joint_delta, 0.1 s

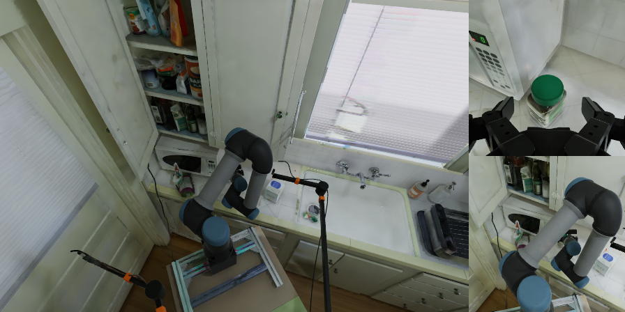R joints -244 -32 138 -232 -49 -41, 464 -271 180, 79 -12 -60, -15 -99 0, 85. Camera -411 96 1433, 60 -27 -75, -41 -91 0

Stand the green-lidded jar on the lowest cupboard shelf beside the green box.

R511514482497493511501
